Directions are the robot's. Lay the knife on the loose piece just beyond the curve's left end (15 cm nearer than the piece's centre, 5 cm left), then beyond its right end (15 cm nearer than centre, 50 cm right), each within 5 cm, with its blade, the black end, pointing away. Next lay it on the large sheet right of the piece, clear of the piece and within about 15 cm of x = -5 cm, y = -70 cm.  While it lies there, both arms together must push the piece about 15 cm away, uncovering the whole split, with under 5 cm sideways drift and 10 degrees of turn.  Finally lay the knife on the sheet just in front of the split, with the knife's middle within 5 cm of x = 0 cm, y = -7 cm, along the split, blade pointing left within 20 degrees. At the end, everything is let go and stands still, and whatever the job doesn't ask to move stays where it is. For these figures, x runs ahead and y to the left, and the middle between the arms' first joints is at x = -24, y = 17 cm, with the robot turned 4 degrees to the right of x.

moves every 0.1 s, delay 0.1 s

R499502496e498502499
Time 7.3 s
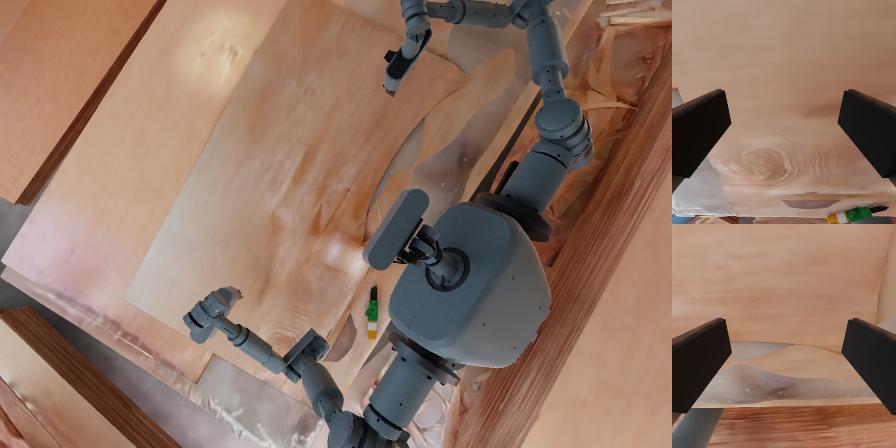C587 R542812372502600501557498582088e615769399 L417840206503600497553501585088e468816167

R494506486498503500500e491508496
R490512473497505500500e483515492
R488517459496507499500e476522487
R486520447494508498500e471527482
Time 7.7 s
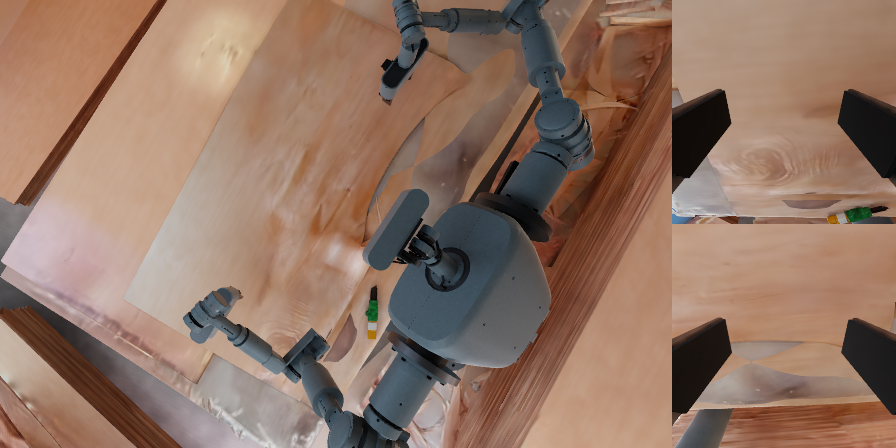C587 R540816364503600498562500579088e610774396 L417840206503600497553501585088e468816167

R485521438494509498500e467530477
R487520430494510498500e466533471
R490518424493510498500e466533467
R492514421493511498500e466531463
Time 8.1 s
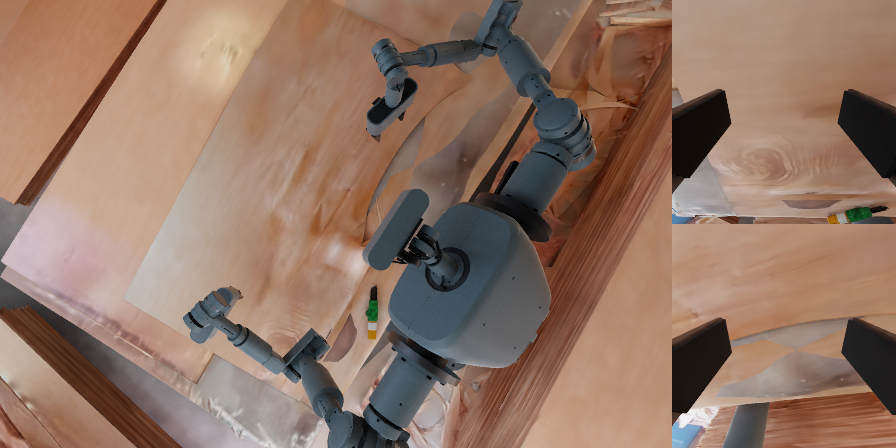C587 R535826337505599489574504567088e597786386 L417840206503600497553501585088e468816167

R495509421493510498500e467529460
R498504424494509497500e469526459
R500500431494509497500e472521460
R501497439495508499500e478517464
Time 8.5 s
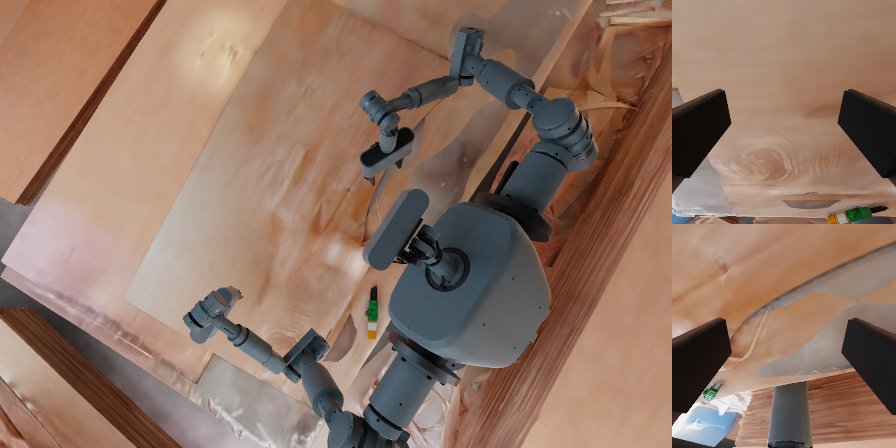C587 R533830304507597479584506553088e584798370 L417840206503600497553501585088e468816167

R502495450496506499500e481513469
R502495462497504499500e486508476
R500496479498503499500e492504486
R499497492e497501495
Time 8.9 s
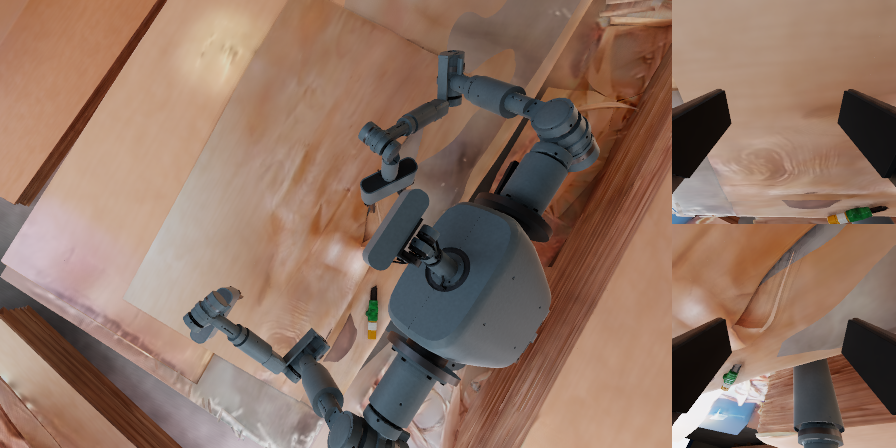C587 R534829285507596473589506545088e577803359 L417840206503600497553501585088e468816167

R499498498
R499498500
R498498500
R498499500
hold
R497504488498502500500e499504493
R489518456495509497500e498514473
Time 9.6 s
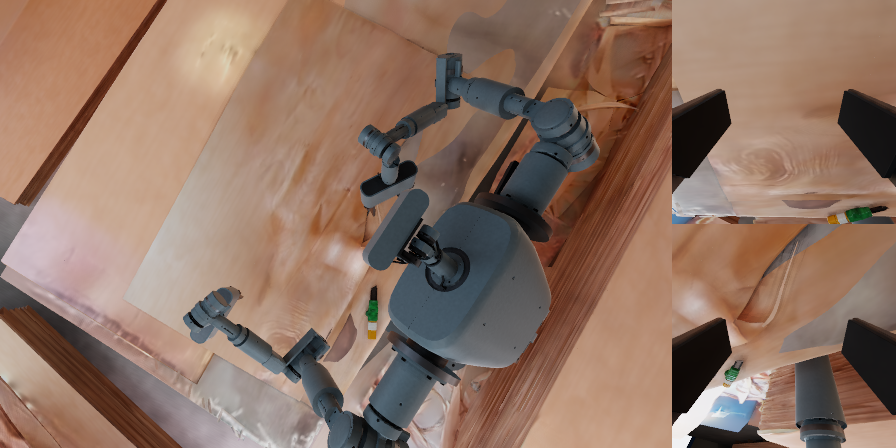C587 R534829283507596472589506544088e576805355 L417840206503600497553501585088e468816167

R484534418491515494500e498525448
R485542388489519493500e501530428
R490541372489520493500e505527416
R497533368490518495500e507519413
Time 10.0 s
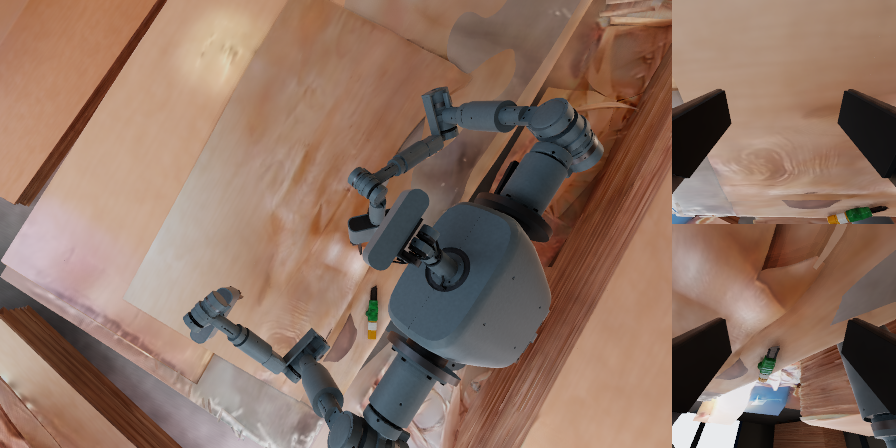C587 R526844245505591458598503518088e576813333 L417840206503600497553501585088e468816167

R503522378492515496500e508510420
R505510402493511498500e507503435
R504501440496506500500e505500461
R503499478e502499485
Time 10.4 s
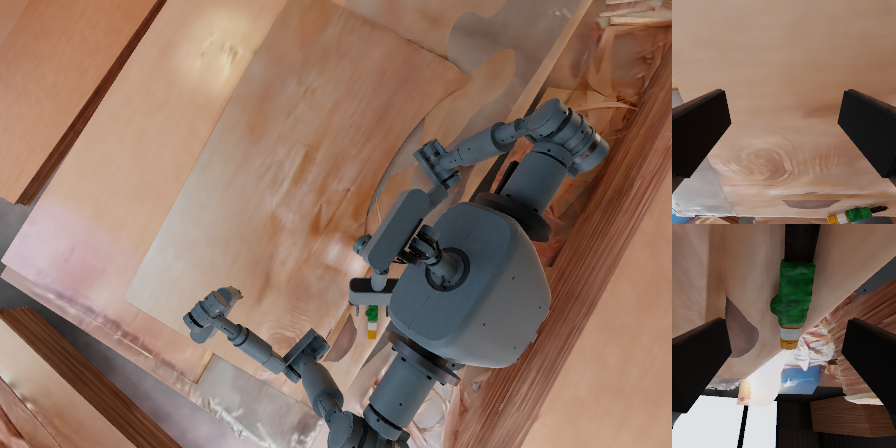C587 R526852198498585448600500497088e579818303 L417840206503600497553501585088e468816167

R501500496
hold
hold
hold
R499506501500501500484
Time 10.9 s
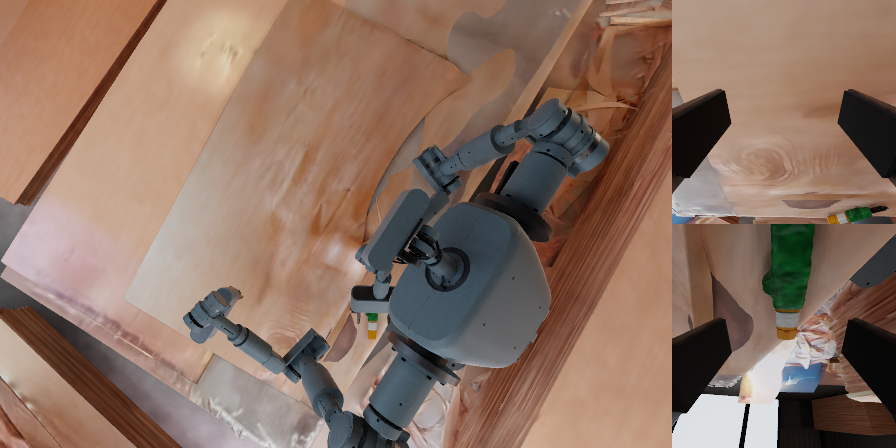C587 R527851195498585447600500497088e579818300 L417840206503600497553501585088e468816167

R500512502500501500484
R501514502500500500495
R500514502
R500514502
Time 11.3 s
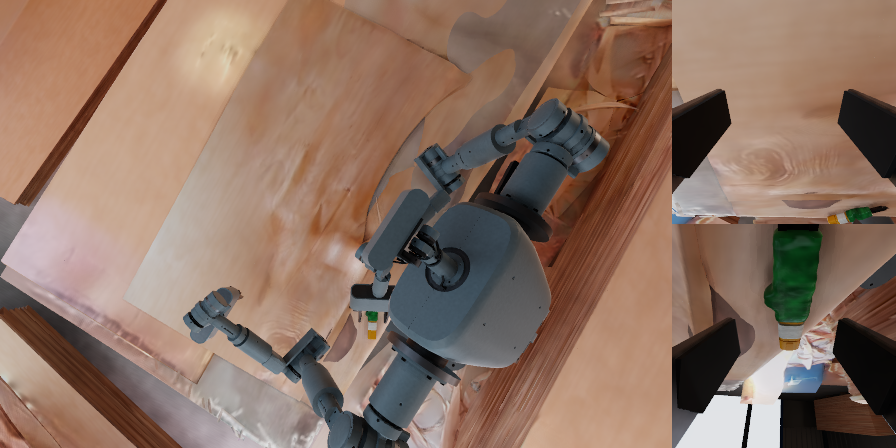C587 R526856196497585447600500495073e581819301 L417840206503600497553501585088e468816167

R500514502
R501514502500501499500
R501514502
R500508501500500500460e498500506
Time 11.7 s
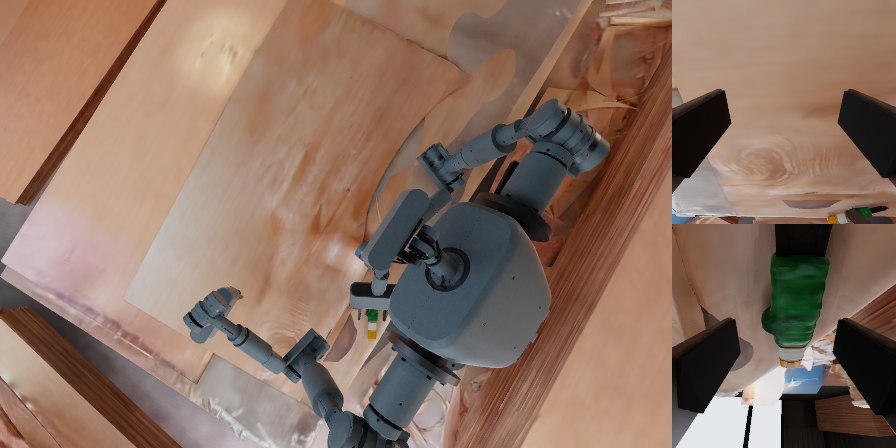C587 R526862196497585447600500494073e582819302 L417840206503600497553501585088e468816167

R500502500500500500460e496499505
R500500501500500500460
R500500500500500500460
R500500500500500500461
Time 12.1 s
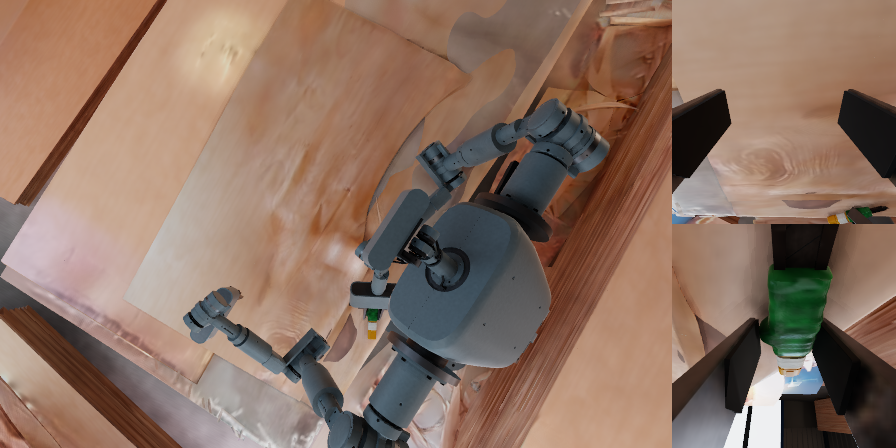C587 R526863197497585447600500495040e582819303 L417840206503600497553501585088e468816167

R500500500500500500461
R498478504
R497456507
R489458522500493501490
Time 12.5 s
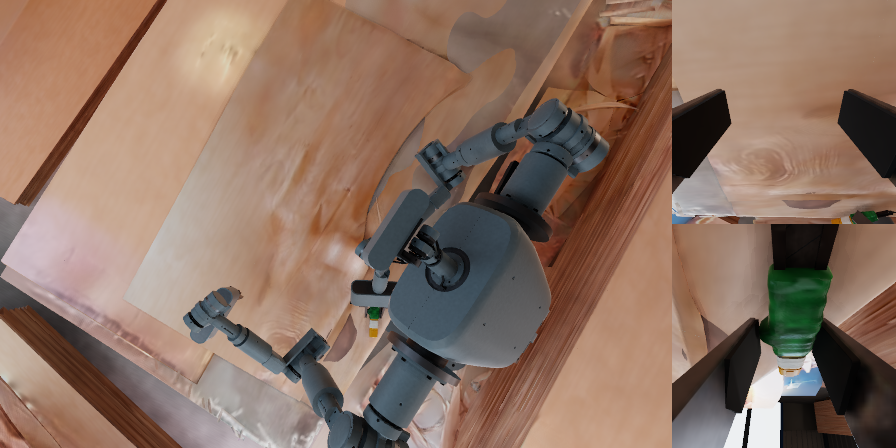C587 R527858199498585448600499495040e580818305 L417840206503600497553501585088e468816167

R483465537500485501490
R479468542500484501490
R479468542500484501490
R480468543500484500490e463474529
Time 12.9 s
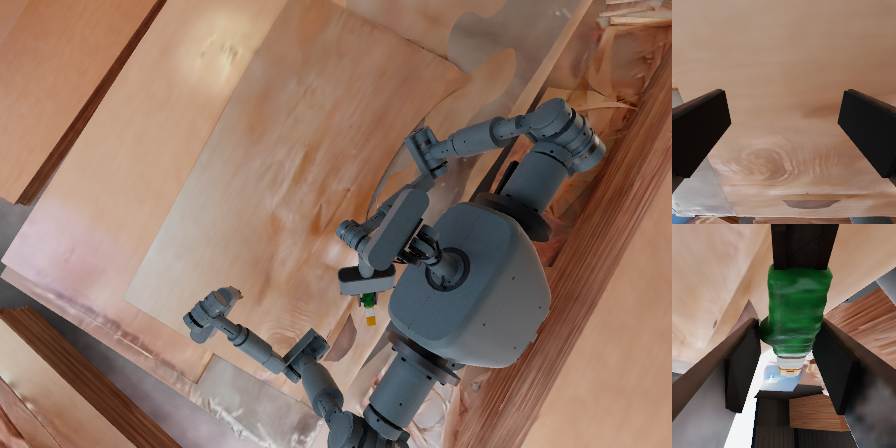C587 R520841213509585448599500516040e567812312 L417840206503600497553501585088e468816167

R480467543500484500490e464471529
R480468543500484501490
R480468542500485501490
R488482524500492500490
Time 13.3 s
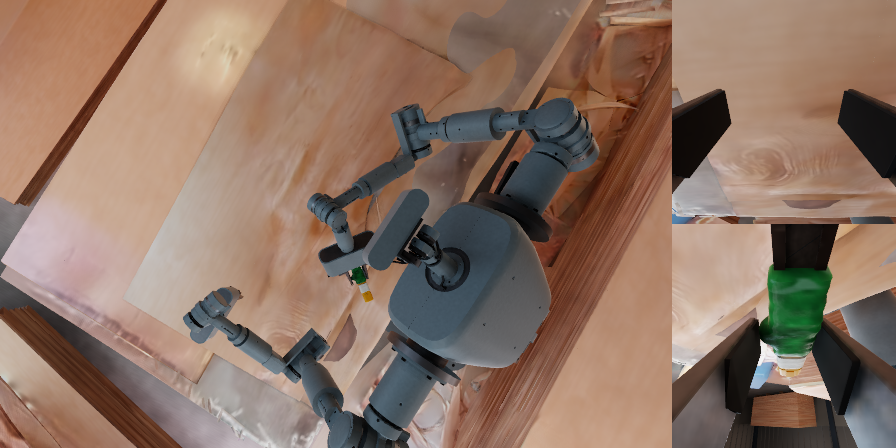C587 R513828231522585451591500541040e554801322 L417840206503600497553501585088e468816167

R495495505
hold
hold
hold
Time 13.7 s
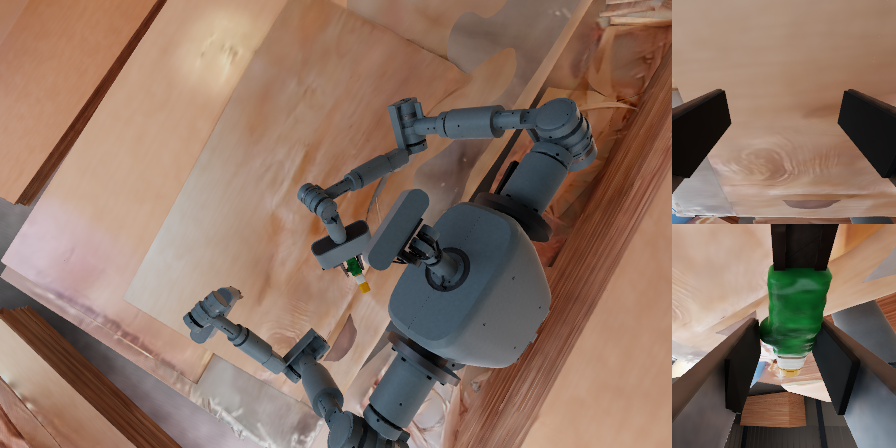C587 R510825236524585452590500544040e550797324 L417840206503600497553501585088e468816167

R500502500500499500490e499499501
R499507503501496500490e497497502
R497513507501492500490e494493503
R495517510501489500490e492490506
R493521515501487500490e490487507
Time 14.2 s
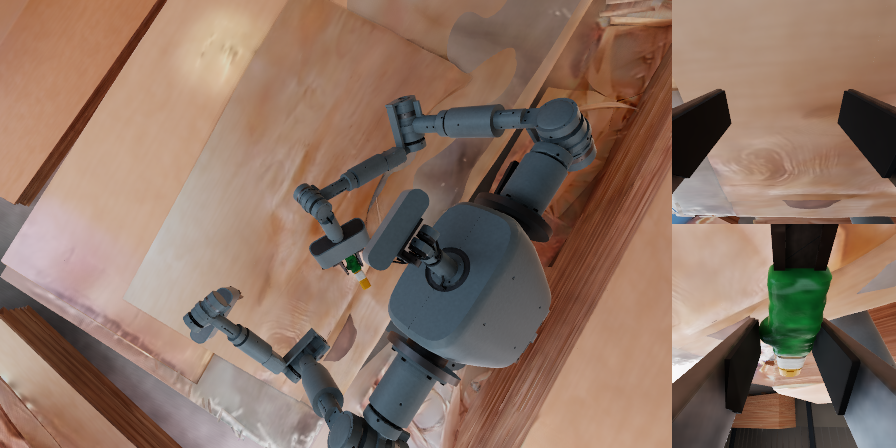C587 R510829238528585456585499552040e548795326 L417840206503600497553501585088e468816167

R492525520501486500490e489485508
R490527525501486499490e487482508
R488526529501485499490e486480508
R487525533501486499490e487479507
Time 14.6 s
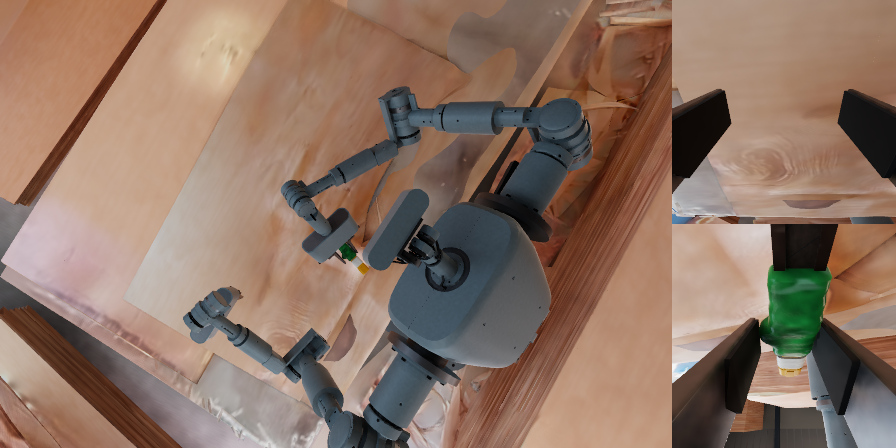C587 R506840248538585464571498570040e544789329 L417840206503600497553501585088e468816167

R485523536500488499490e488480508
R485521537500489500490e489480508
R485517537500491500490e490481507
R486513535500493500490e492483506
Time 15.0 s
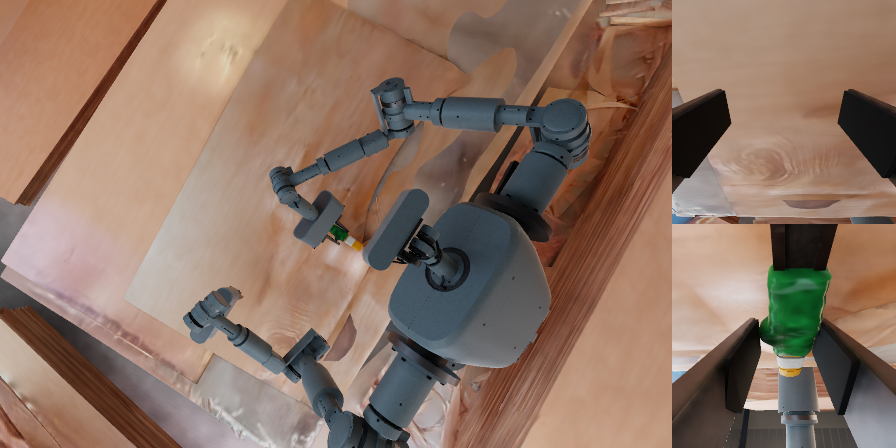C587 R500850263545585471556499583040e539780332 L417840206503600497553501585088e468816167

R488510530500494501490e493486505
R491507523500496501490e495490503
R494503514e497494501
R498501505e498497500
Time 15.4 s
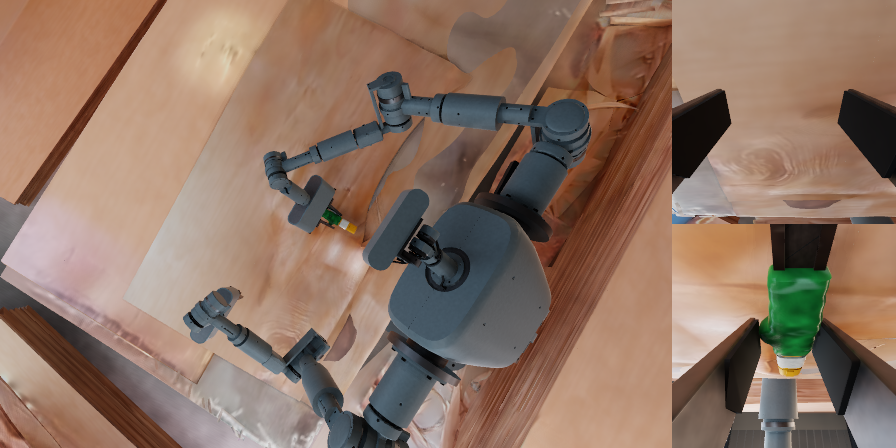C587 R496854274546585474550499587040e536775334 L417840206503600497553501585088e468816167

hold
hold
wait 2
R499506500
R500512500
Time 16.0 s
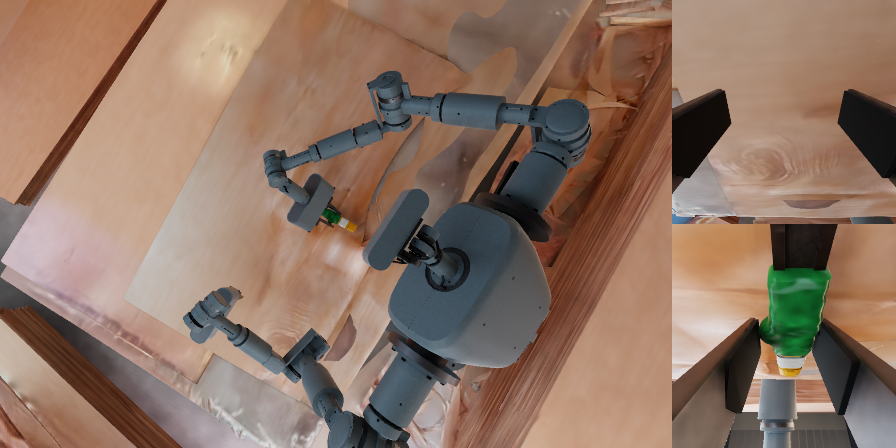C587 R495855275546585474550499587040e536775334 L417840206503600497553501585088e468816167

R501513500
R500513500
R500513500
R501512499
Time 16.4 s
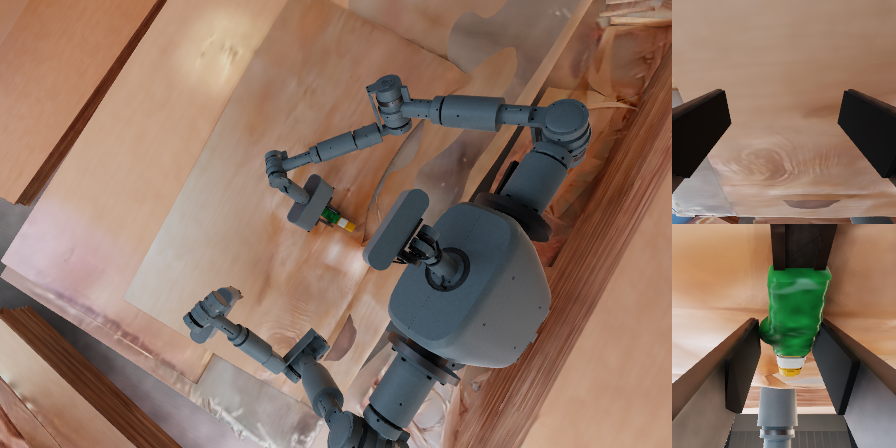C587 R495860275546585474550500587040e536776332 L417840206503600497553501585088e468816167

R501508499
R500503500500499500533
R500501500500499500533
R500500500500500500524
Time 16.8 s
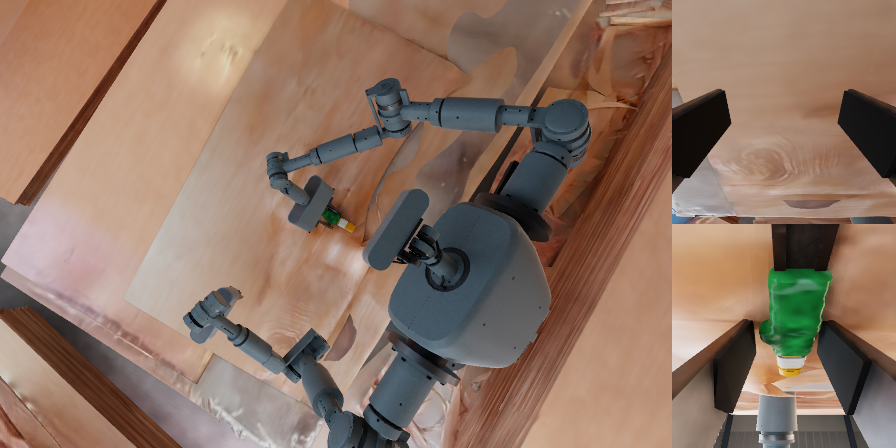C587 R495863275546585474549500587058e536777331 L417840206503600497553501585088e468816167

hold
hold
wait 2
R499479501504500507500
R498458501507500514500
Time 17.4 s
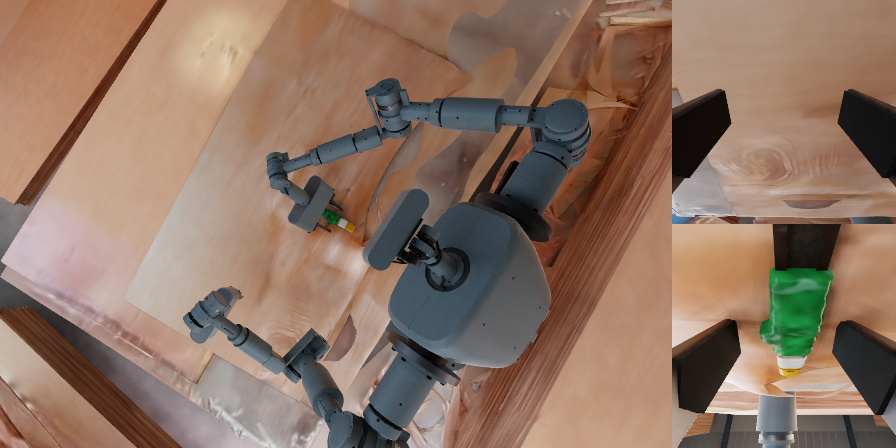C587 R495861274544586476549500587073e536776332 L417840206503600497553501585088e468816167

R499473502504499509500
R499495503
hold
hold
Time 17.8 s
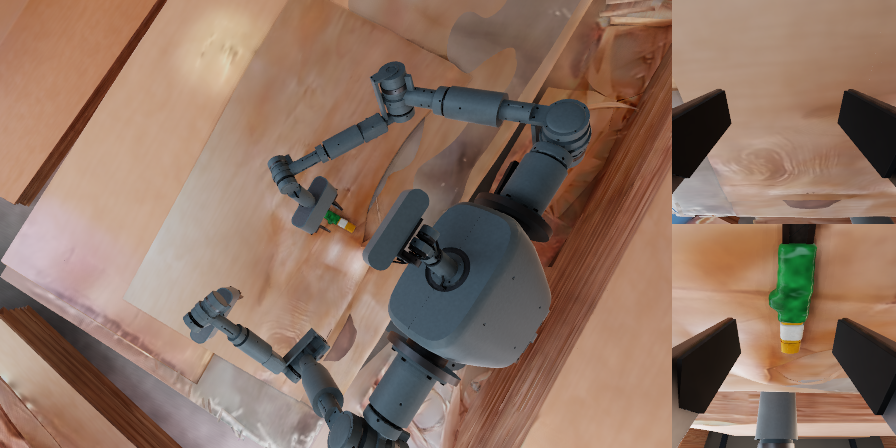C587 R495852275535591480549500587073e538774340 L417840206503600497553501585088e468816167

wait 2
R500506500501500501500
R500512501502500503500
R501513501502500504500
R501513501502500503500
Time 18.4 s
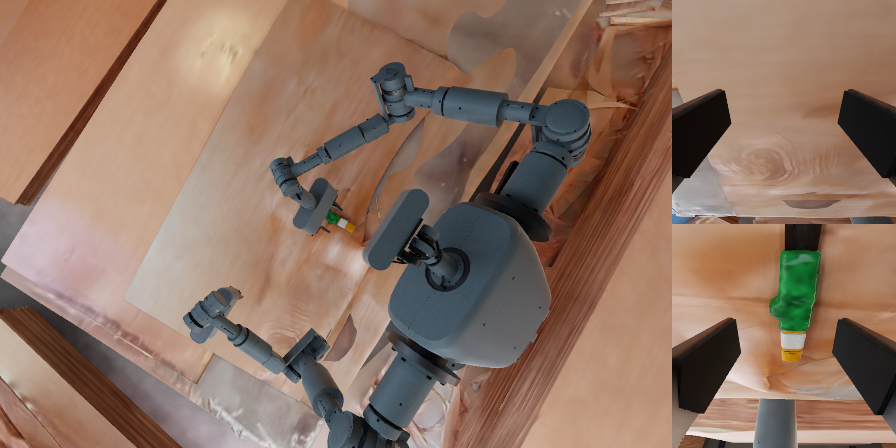C587 R494855275532593482548500588073e538775341 L417840206503600497553501585088e468816167

R501514501502500503500
R500514501502500504500
R501514502502500503500
R501512501502500503500
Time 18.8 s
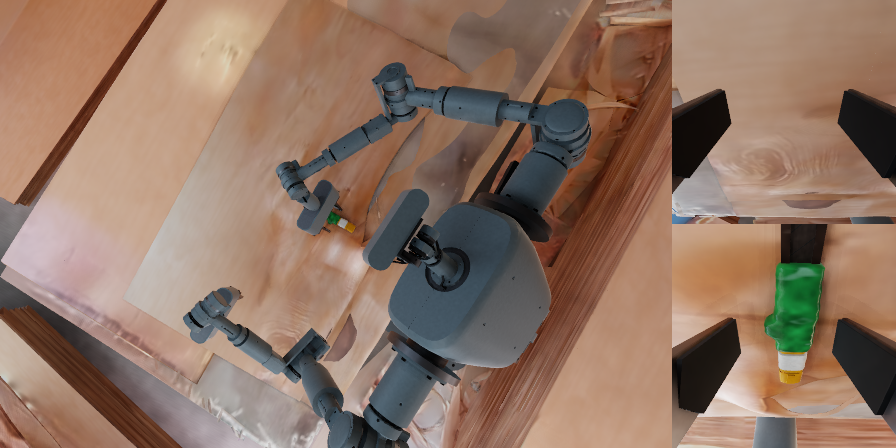C587 R494861275527595485548500588073e540777342 L417840206503600497553501585088e468816167

R501506500501501502460
R501501500500500500460
R500500500500500500460
R500500500500500500460
